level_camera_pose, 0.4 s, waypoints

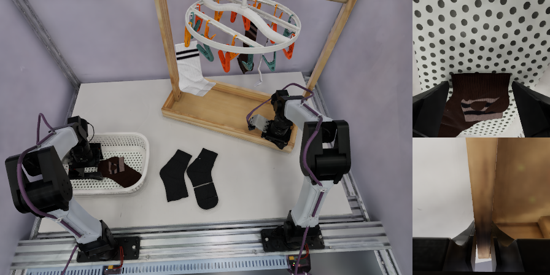R 278 854 487, -4 100 4, 34 -3 94, 15. L -435 866 399, -23 97 -4, -20 0 98, 85. Camera 888, -2 85 52, 100 2 0
R570713372496600504534497594015 L391717350477597496480500598085

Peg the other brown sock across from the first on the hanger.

R566713367494600502538500593000 L391717350477597495480500598086
